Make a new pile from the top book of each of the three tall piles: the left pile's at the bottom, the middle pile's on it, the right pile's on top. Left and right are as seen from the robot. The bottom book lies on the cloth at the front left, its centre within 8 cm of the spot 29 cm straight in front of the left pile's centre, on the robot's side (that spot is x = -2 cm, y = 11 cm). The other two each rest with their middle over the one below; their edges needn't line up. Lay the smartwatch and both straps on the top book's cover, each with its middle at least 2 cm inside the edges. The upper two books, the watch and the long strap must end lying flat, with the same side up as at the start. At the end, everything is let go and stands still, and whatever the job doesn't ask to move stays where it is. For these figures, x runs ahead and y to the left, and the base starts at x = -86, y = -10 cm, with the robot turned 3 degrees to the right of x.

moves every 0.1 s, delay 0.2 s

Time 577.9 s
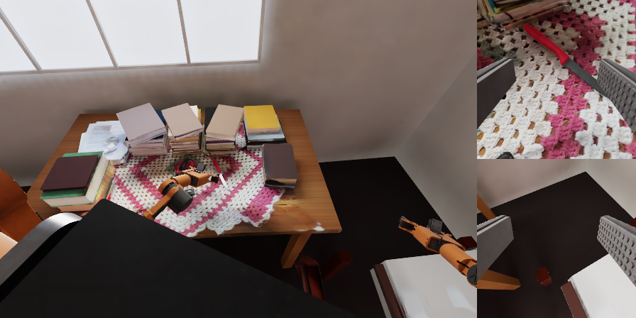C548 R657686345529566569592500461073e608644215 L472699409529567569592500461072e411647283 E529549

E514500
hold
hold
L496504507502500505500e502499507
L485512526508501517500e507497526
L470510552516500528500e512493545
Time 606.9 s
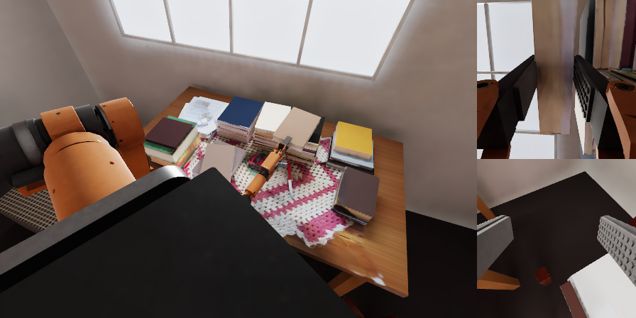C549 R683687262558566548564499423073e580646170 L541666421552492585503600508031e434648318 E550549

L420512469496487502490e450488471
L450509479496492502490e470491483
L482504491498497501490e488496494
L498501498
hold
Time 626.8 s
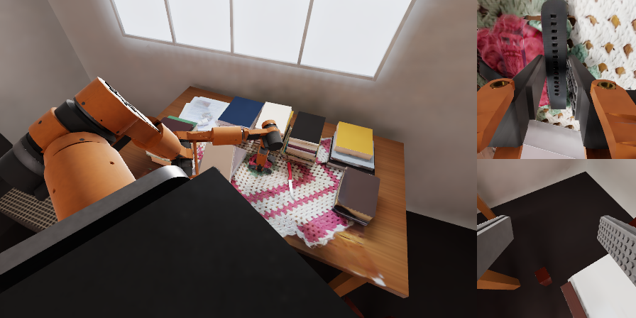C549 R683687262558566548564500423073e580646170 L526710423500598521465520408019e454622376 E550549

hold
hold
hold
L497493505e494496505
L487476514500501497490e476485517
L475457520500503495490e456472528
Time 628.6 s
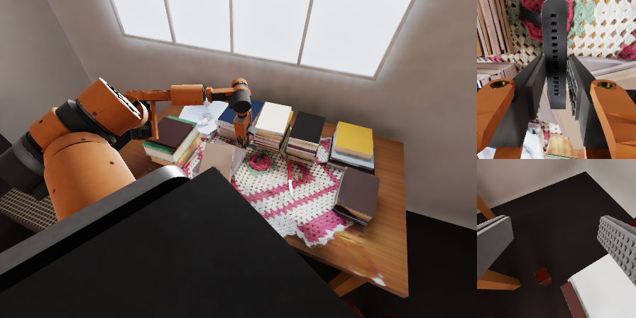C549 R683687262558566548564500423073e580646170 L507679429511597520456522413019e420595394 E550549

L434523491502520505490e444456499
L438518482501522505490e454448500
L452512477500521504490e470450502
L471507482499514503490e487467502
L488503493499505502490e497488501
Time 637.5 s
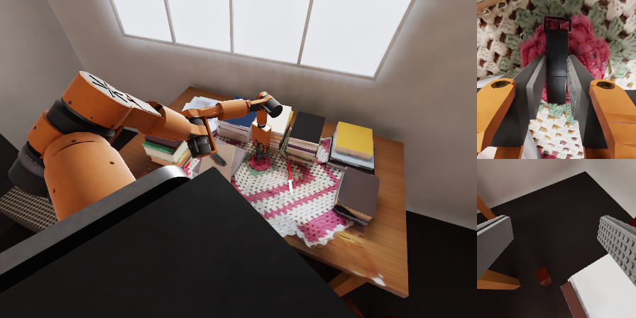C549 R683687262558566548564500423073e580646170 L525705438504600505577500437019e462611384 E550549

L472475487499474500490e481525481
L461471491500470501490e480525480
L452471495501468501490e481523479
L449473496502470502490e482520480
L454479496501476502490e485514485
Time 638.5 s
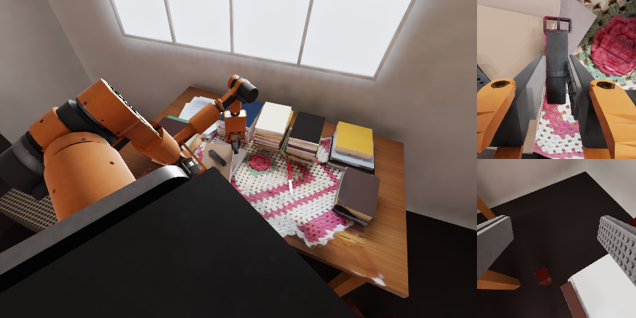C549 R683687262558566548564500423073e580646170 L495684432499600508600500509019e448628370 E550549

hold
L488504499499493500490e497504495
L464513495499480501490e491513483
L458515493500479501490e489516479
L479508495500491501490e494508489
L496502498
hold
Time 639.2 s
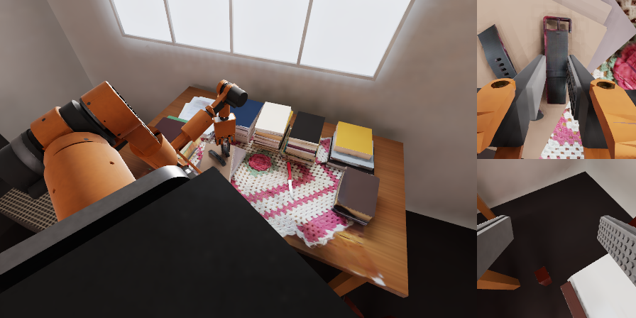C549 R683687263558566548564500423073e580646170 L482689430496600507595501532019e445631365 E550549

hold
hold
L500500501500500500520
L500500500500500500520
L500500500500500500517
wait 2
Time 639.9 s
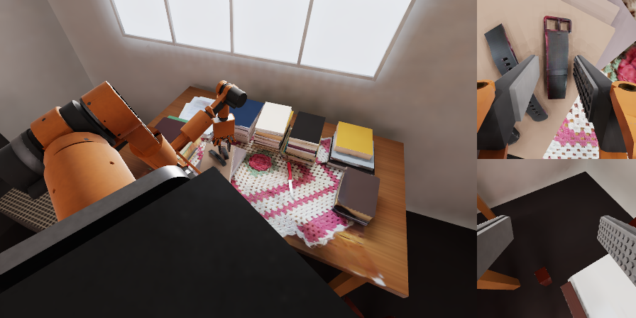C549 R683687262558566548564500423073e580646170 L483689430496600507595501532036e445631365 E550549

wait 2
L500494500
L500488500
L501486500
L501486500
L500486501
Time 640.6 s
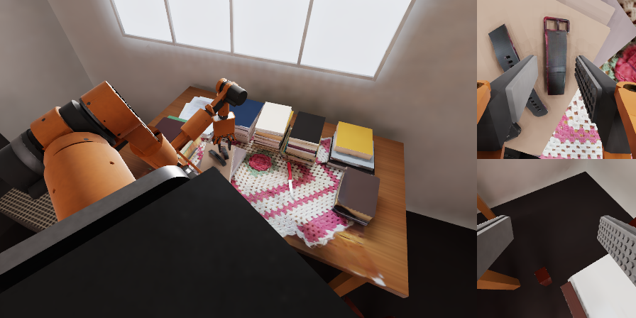C549 R683687262558566548564500423073e580646170 L483685430496600507595501532036e445631365 E550549

L500492500
L500498500
hold
hold
L489482505e496494508
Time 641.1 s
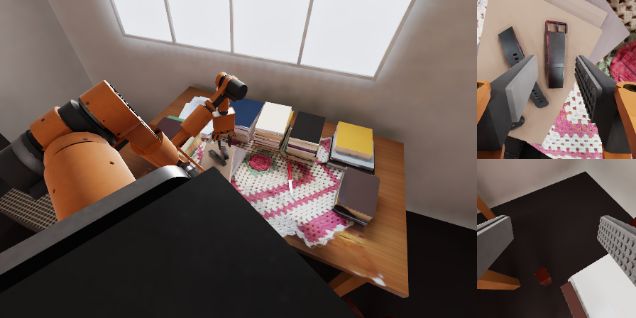C549 R683687262558566548564500423073e580646170 L483681430497600507595501532036e445629368 E550549

L469448513e489482523
L466442513e488479525
L484472507e494489512
L497495502
hold
hold
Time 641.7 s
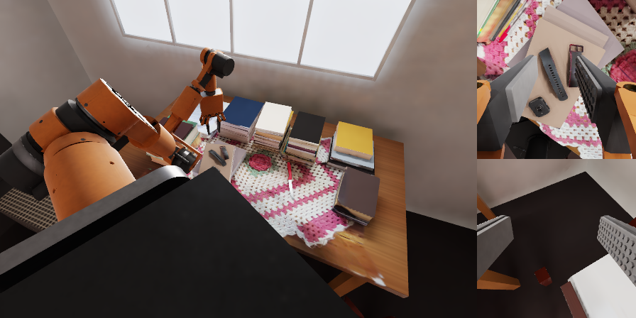C549 R683687262558566548564500423073e580646170 L472663434496600507595501532036e442624374 E550549

hold
hold
hold
hold
hold
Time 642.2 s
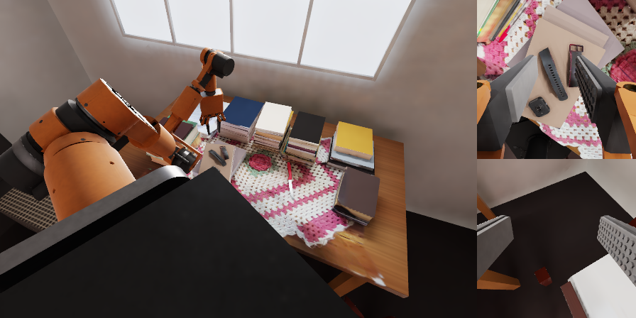C549 R683687262558566548564500423073e580646170 L472663434496600507595501532036e442624374 E550549

hold
hold
hold
hold
hold
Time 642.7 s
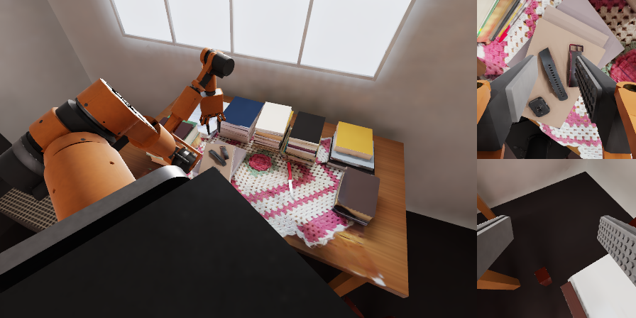C549 R683687262558566548564500423073e580646170 L472663434496600507595501532036e442624374 E550549

hold
hold
hold
hold
hold
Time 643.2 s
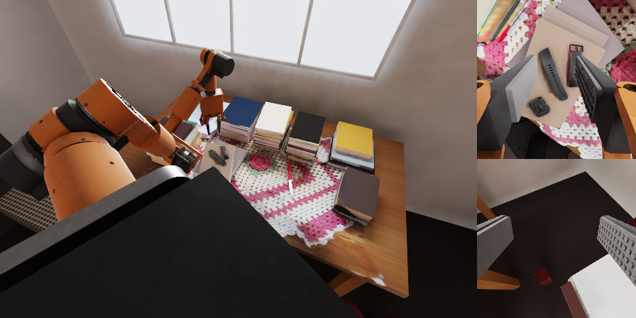C549 R683687262558566548564500423073e580646170 L472663434496600507595501532036e442624374 E550549

done
